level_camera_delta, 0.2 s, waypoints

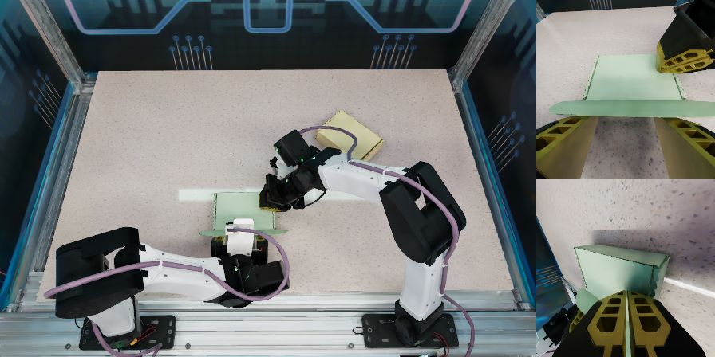R -5 898 447, -58 82 -2, 82 58 3, 0. L -62 898 357, -4 56 83, 100 4 2, 71. Camera 951, 0 86 50, 100 0 0

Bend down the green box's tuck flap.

R501502498498501499500 L509492506498500495499
